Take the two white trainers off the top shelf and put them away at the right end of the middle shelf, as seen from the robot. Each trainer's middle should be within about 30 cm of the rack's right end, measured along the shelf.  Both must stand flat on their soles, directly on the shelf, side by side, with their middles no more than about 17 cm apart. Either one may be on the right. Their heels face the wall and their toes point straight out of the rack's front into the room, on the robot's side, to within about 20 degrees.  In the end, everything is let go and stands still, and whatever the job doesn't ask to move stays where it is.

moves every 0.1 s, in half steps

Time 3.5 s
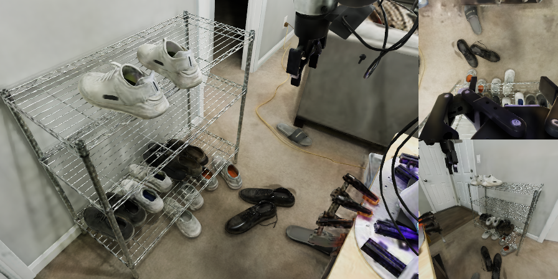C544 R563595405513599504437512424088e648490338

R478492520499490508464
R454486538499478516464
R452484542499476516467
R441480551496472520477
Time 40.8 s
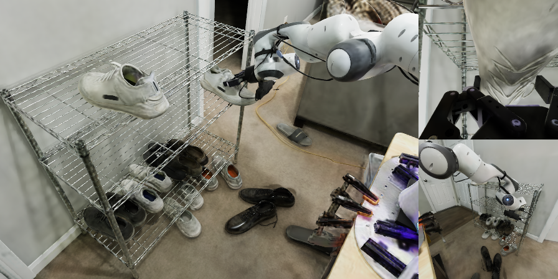C544 R525677536430553547442496418079e603585416

R489528513505504492490
R491522509505502492490
R493518507507502493490
R495512506507502493490
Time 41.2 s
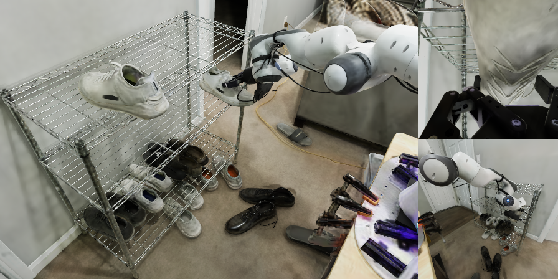C544 R524680537430554547442496419079e603592414

R500508504507502493490
R502508504505502492490
R502508502505502492490
R502508500505502492490
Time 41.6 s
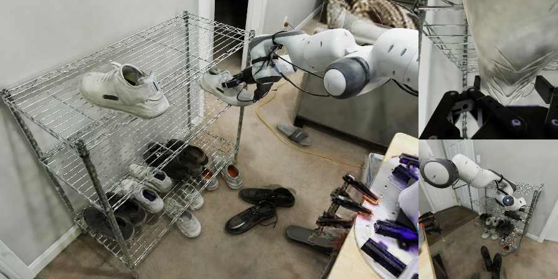C544 R524680538431554548442498419079e603594413

R500508498503502494490
R500506500
hold
R504500502
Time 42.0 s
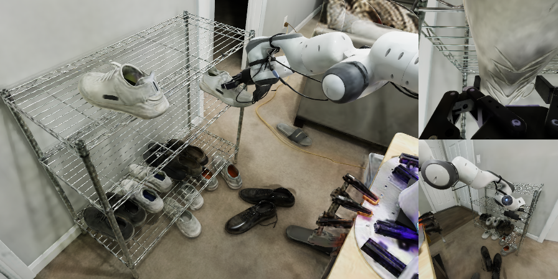C544 R523681537432555549441500419079e602596412

R506500503
R504498502
R504498502
R504498502
hold
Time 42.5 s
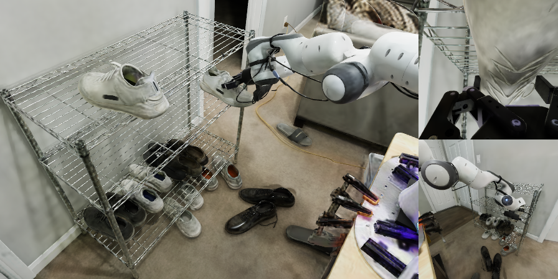C544 R524681538433555549441500419079e602596412

hold
hold
hold
R496498498
R496498498
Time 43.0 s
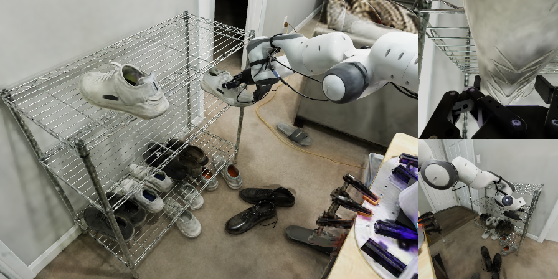C544 R524681538433555550441500419079e603596412

R496498498500498502514
R496498498500498502510
R496498498500498502510
hold
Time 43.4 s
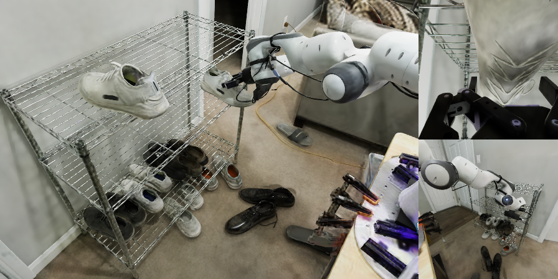C544 R524679538433554550441500419088e603596412

R501506494
R503510494
R505512494
R505510494
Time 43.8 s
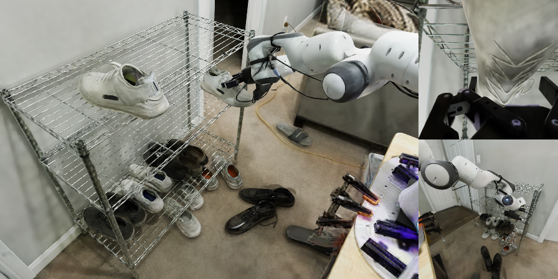C544 R524680538432554549441499419088e603596413

R502508496
R502504498
hold
R522482484
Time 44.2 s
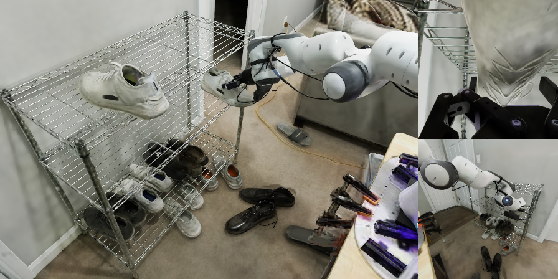C544 R524681538432554549442500419088e603594413

R541466470
R564456454e530306551
R580446441e546290548
R577460431492500495500
